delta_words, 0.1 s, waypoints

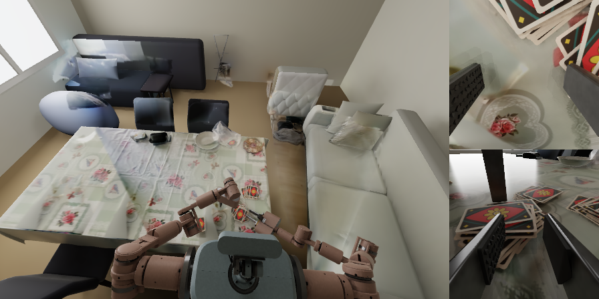R 176 1165 469, -74 27 61, 63 -2 78, 36. L 30 1174 517, -1 100 0, 91 1 -41, 76. Camera 1199, 1 75 66, 100 -1 0

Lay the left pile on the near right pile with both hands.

R right 9 up 5 near 4 tipleft 1 open 1 L left 7 up 3 cw 1 tipright 1 open 3
